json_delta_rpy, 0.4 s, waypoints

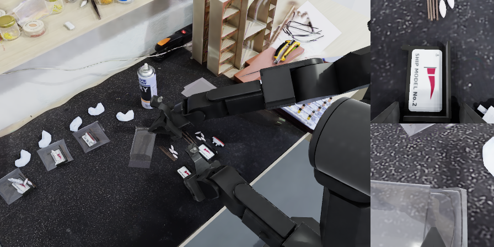R 552 178 21, 55 59 -59, 72 -69 -2, 0. L 343 204 14, 67 -7 -74, -9 -100 1, 47. Camera -66 626 920, 48 -45 -75, -69 -72 0

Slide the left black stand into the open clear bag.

{"right": {"position": {"x": -0.1, "y": -4.8, "z": -6.0}, "rotation": {"roll": -1.2, "pitch": 0.7, "yaw": -0.3}}, "left": {"position": {"x": 5.0, "y": -0.1, "z": 0.0}, "rotation": {"roll": 0.5, "pitch": -0.4, "yaw": -0.1}, "grip": 0.46}}
